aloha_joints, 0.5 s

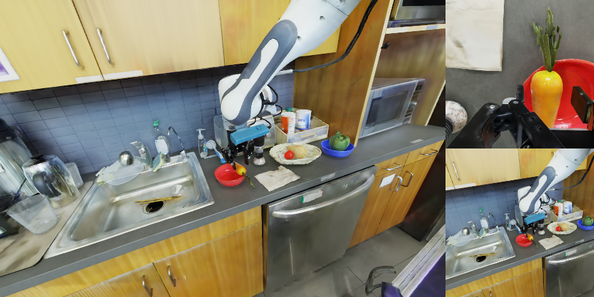R joints 35 33 -12 -106 6 137 23, 582 256 86, -1 -4 -100, 6 100 -4, 56. Camera 77 559 451, 82 -38 -43, -46 -88 -12
[0.617, 0.576, -0.212, -1.853, 0.109, 2.395, 0.402, 0.65]

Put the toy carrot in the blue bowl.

[0.592, 0.604, -0.187, -1.860, 0.131, 2.438, 0.369, 0.65]
